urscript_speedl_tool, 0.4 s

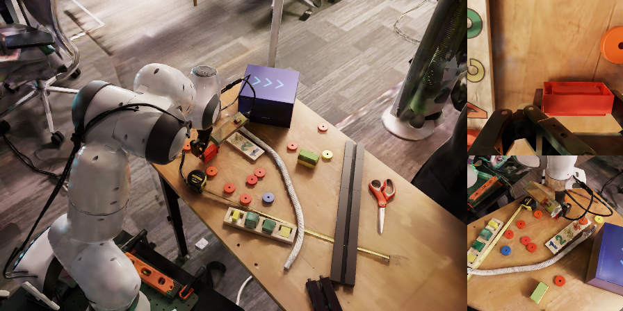R -84 1109 914, 1 100 -4, -66 -2 -75, 64. Camera 1135, 0 78 63, 100 0 0

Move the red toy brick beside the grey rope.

speedl(in_tool([-0.001, 0.000, 0.004, -0.01, 0.00, 0.00]), a=5)
rq_move(0)
